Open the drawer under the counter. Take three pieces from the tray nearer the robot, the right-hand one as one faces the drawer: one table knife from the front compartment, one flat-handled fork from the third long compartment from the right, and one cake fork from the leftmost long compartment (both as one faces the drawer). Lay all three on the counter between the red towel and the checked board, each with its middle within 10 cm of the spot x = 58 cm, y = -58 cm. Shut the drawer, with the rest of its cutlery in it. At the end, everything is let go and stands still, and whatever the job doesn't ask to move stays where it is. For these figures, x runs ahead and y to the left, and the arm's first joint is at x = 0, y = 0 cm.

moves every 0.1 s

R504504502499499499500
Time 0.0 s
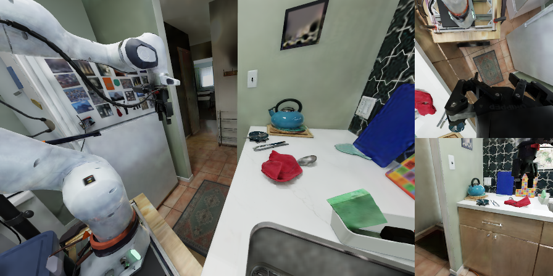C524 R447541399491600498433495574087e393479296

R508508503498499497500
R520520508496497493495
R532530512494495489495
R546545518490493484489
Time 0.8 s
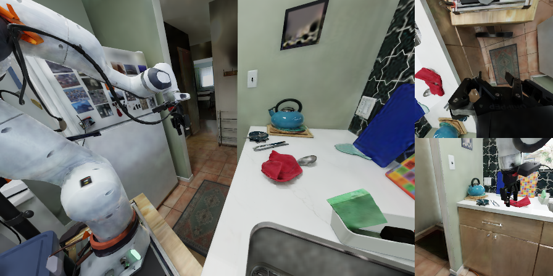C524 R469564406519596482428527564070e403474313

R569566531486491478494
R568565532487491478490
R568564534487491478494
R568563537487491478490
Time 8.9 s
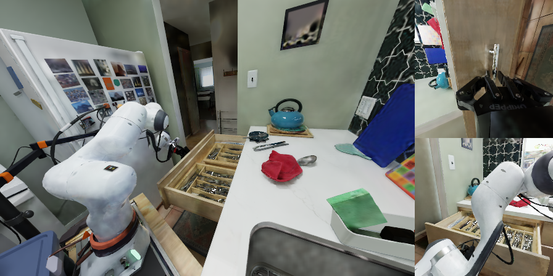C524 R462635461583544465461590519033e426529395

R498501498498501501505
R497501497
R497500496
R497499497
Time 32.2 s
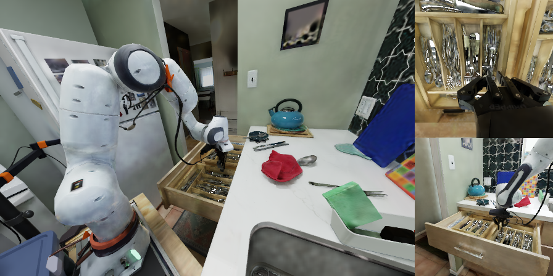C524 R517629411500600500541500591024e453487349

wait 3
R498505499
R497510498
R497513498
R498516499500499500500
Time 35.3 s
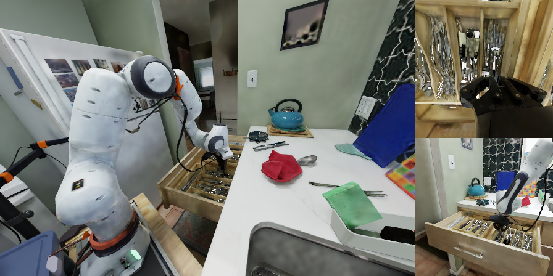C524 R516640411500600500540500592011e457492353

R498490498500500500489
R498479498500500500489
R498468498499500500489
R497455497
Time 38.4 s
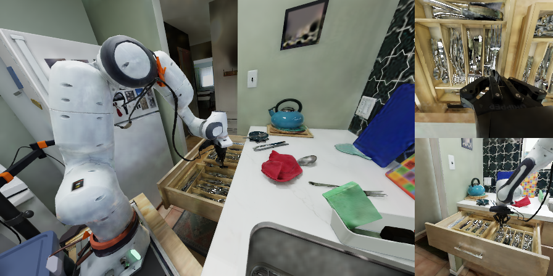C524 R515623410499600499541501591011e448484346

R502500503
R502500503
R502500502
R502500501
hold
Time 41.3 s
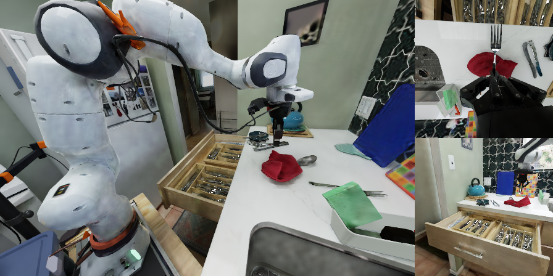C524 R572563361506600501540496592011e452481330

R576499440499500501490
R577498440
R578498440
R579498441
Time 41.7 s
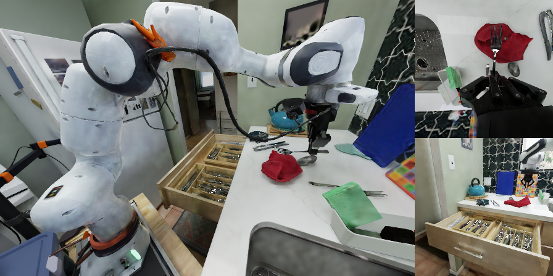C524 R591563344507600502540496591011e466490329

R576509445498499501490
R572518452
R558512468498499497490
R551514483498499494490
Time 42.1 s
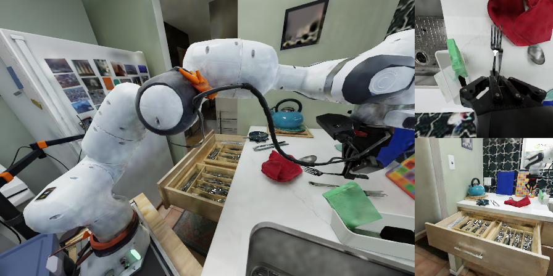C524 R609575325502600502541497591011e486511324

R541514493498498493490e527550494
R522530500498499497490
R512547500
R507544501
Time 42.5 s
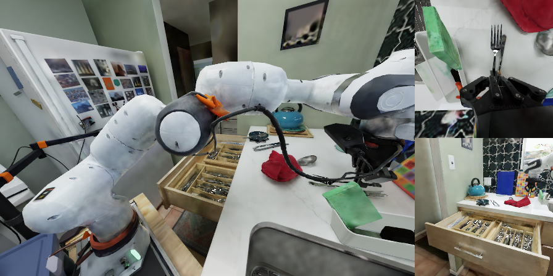C524 R616585324506600501540496592011e492521323

R503534501
R499521502
R497511503
R497504504
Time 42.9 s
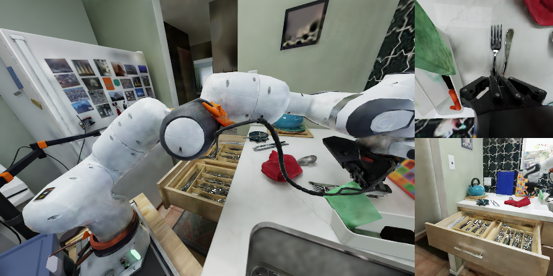C524 R617593324507600501540496592011e493523323

R496500504
R496497503
R496496503
R496496503499500500516
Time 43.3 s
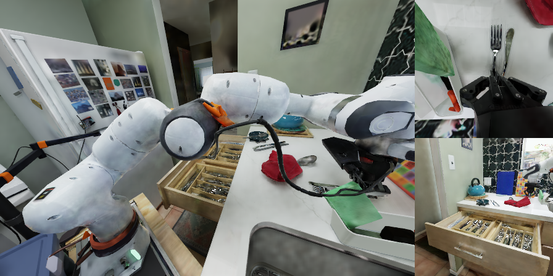C524 R618594324507600501540496592011e493523323

R496496503499500500516
R496496502499500500516
R496496501499500500508
R496496499
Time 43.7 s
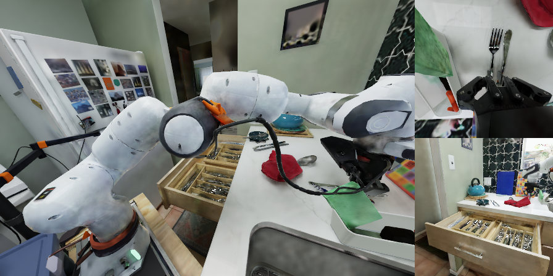C524 R617594325507600501539496592027e492522324

R497498497
R498499497
R499501497
R500501498
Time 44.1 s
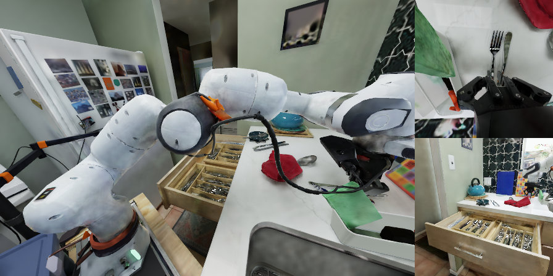C524 R616593325507600501539497592027e491520324

hold
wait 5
R501494499
R501488499
R501471500
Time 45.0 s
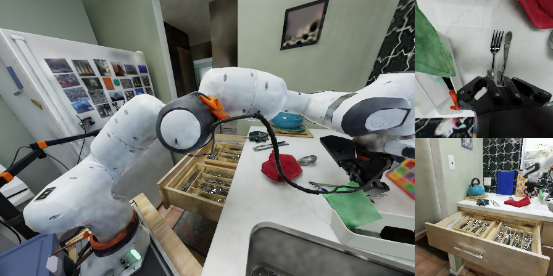C524 R617592324508600500539497592027e491520324

R501456500
R491436504
R483424507
R468437514501496502500
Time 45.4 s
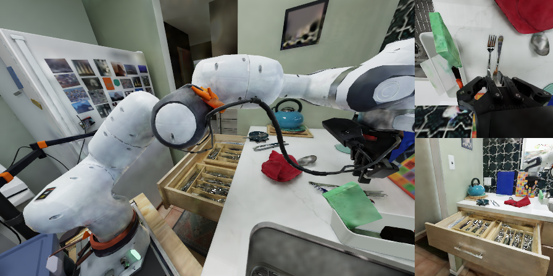C524 R615575326509600500538496592027e489516324

R463458515501494503500
R443475524501488504500
R424491531501484505500
R410499538502481504500
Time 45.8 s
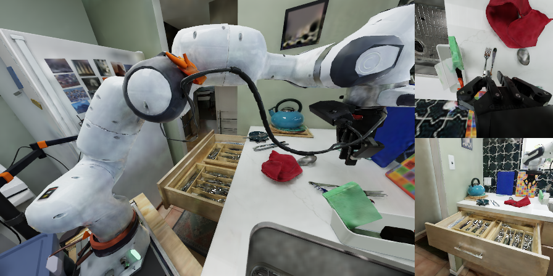C524 R606563333510600502528496596027e478501326

R397503542503480505500
R383516542503480508500
R375533538502480510500
R374542535501480510500
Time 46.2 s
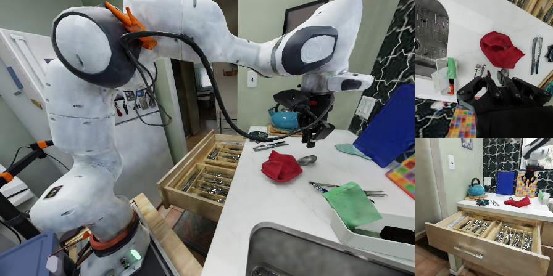C524 R582557347508599507509493599027e457484327

R378539534501480508500
R386527535501480505500
R396509536502480502500
R402499537502481500500
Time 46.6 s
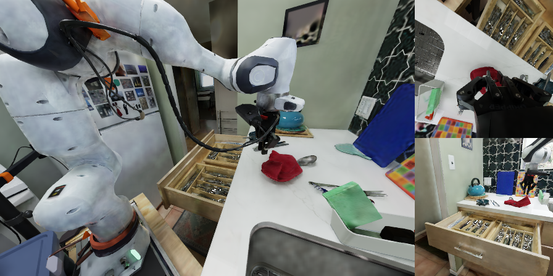C524 R549566359497600508490492599027e437475324

R406495537502481499500
R409495537503481498500
R411496538503481498500
R412496539504481499500
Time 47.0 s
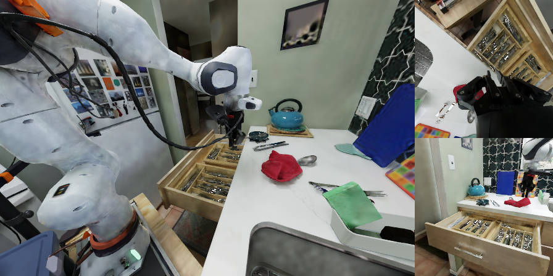C524 R522566371495600508470491595027e418472319

R413498540505481500500
R414499541505481500500
R415506541506480500500
R416512541506479501500
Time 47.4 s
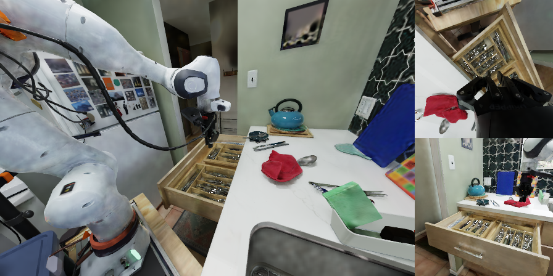C524 R499567381492599509454488588027e405473314

R421525539506478501500
R427537537505477501500
R439553532505480501500
R449565529504483501500
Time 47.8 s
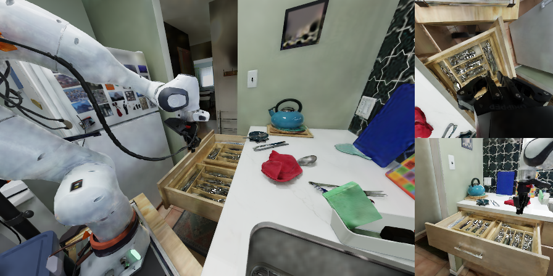C524 R474581392488599510433484573027e399475309

R463576523504487501500
R474583520503489501500
R486588517503490502500
R494591515502491503500
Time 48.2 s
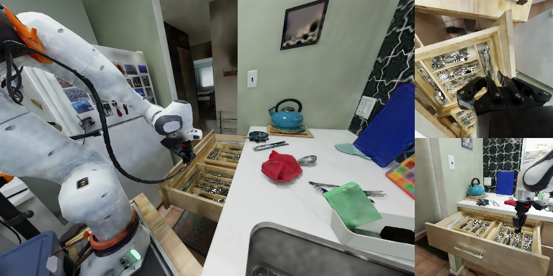C524 R464604395488599511425483564027e407473315

R500583514502492503500
R503575514501494503500
R505556515501496503500
R505541516501497502500
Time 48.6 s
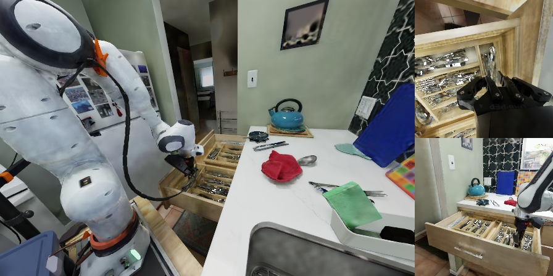C524 R463625394485598510421482558027e422473330

R506522519502499502500
R507510520
R506503520503500501500
R506500519
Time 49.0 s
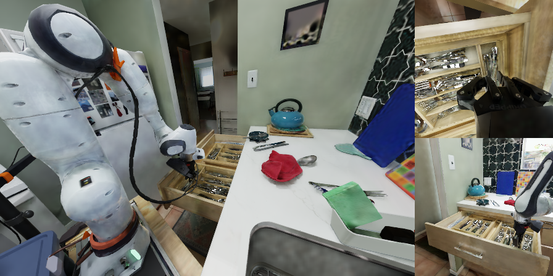C524 R463629394485598510420482557027e426474335

R505499518
R505499517
R504500515
R503502510
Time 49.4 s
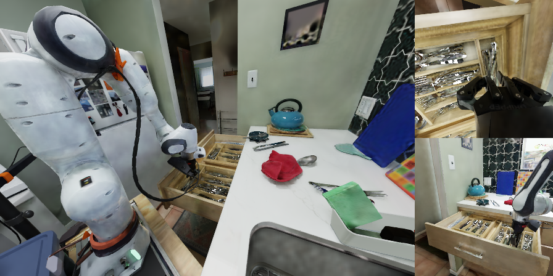C524 R464629397485598512420481557027e427475335

R501502505
R499502502
hold
hold
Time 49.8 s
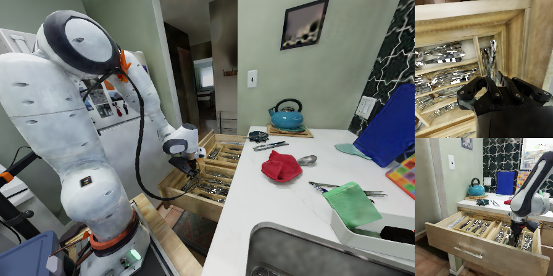C524 R464630399484598512420480557027e429475337

R500498498
R501498498
R501498498
R501498498
R501498498
R501498498
R500498498
R500498499
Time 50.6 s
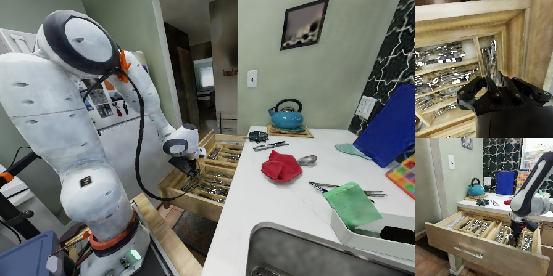C524 R465630399484598512421480557027e429475337

R499498499
R499499499
R499499498
R499500498
R499500497
R499500498
hold
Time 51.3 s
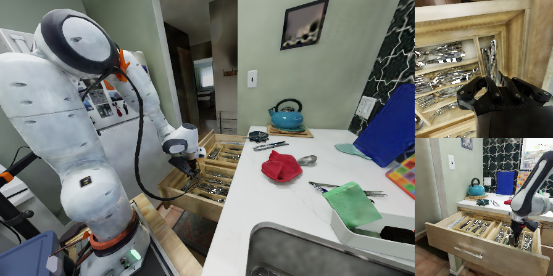C524 R465629399484598512420480557027e428475337

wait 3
R498505500500500501500
R496509500500500502500
R495513500
R495516501
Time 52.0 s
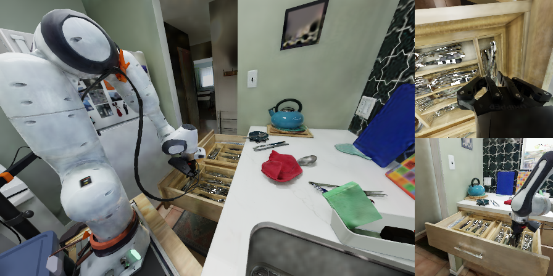C524 R463630398483598512420479557027e428475337

R497518503
R499520504
R500520505
R500521506
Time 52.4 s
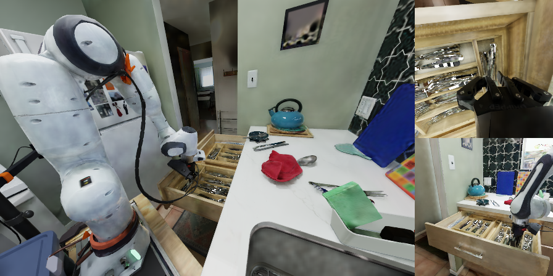C524 R462633397482598512420479557027e430476339

R500521507
R501521508
R502520509
R502519510
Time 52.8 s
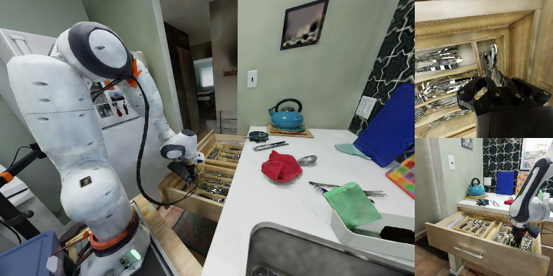C524 R461637397482598512420479557027e432477342

R503516510
R503513509
R504510509
R504508508
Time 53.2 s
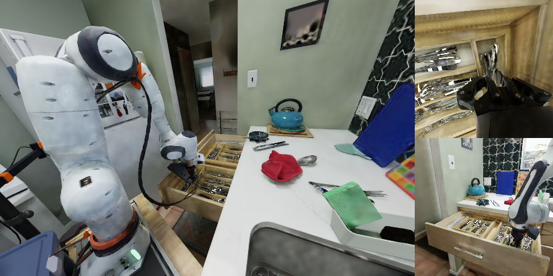C524 R461639397482598512420479556027e434478344

R504508508
R504507508
R504507507
R502506505
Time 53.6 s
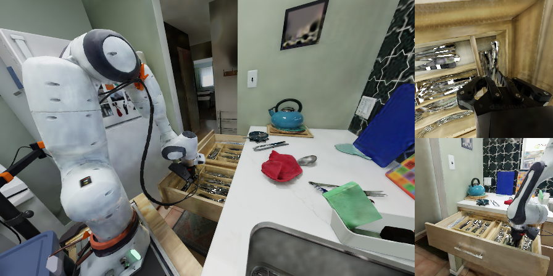C524 R462640399483598512421479557027e435479346

R501504503
hold
hold
R500498499
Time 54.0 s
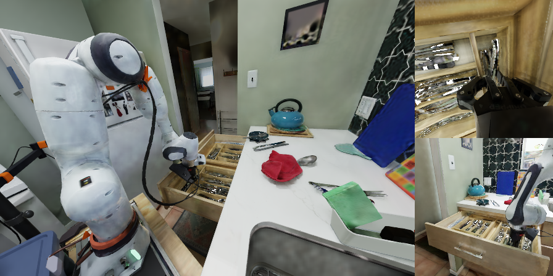C524 R462641400482598512421479557027e437480347

R500498499
R500498499
R500498499
R500498499
R500498499
R500498499
R500498499
R500498498
R500498498
R499498498
R499498498
R499499498
R499500497
R498500497500500501473
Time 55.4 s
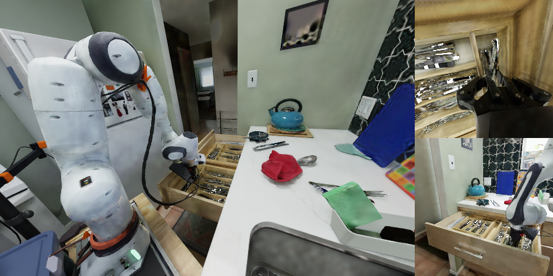C524 R462640400483598512421479557025e436480347

R498500498500500501473
R499495499500500501476
R499491500500500501483
R499480500500500501483
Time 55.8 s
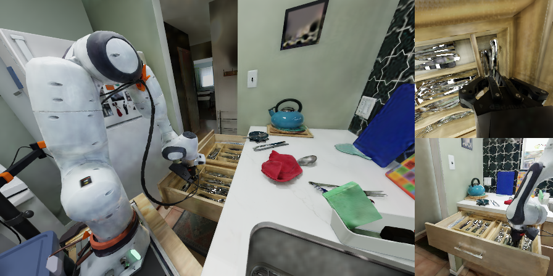C524 R462640399483598513421479557016e435479345

R498471500500500501483
R498460500
R498452499
R497456497
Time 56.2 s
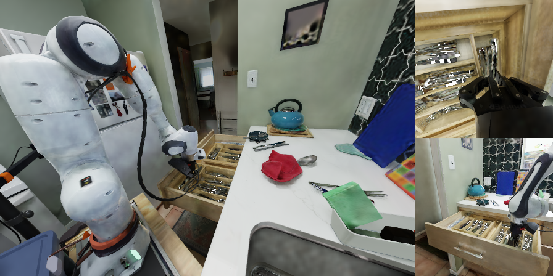C524 R462630400482597514420477556016e429476339

R498464496
R498478494
R499489494
R500497494497501500490
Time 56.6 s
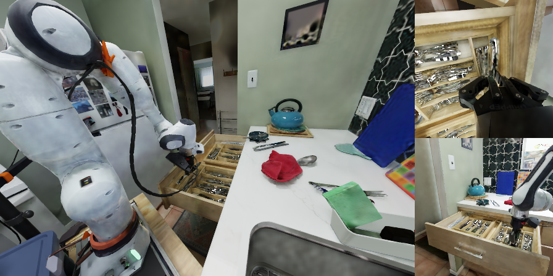C524 R462623400483597515420477556016e423473331

R500500496497501501490
R501500497497501501490
R502500498
R502499500
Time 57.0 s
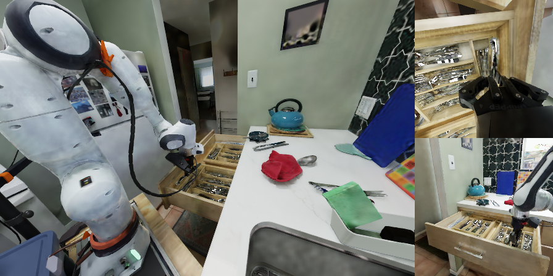C524 R461623399482598513421478557016e422473331

R502499501
R502499502
R501499503
R501499503
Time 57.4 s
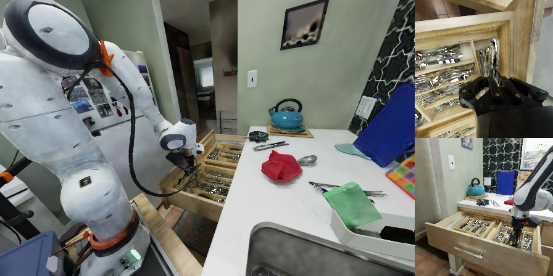C524 R462623399482598512421478557016e423473331

R500499503
hold
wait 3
R499495500
R499489500
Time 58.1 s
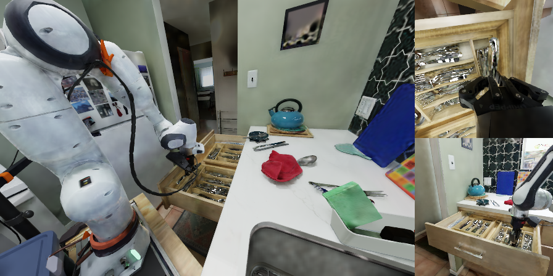C524 R462622399482598512421478557016e422473330

R500472500500502499490
R500455500500503499490
R502432499500505499490
R504415498501506498490
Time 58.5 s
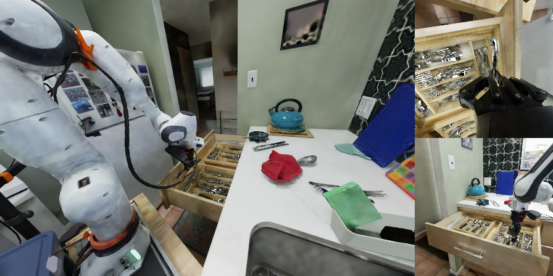C524 R462611400481598511423478560016e415473323

R511405494501507497490
R518402490501508497490
R531408485501510497490
R543415482501512497490
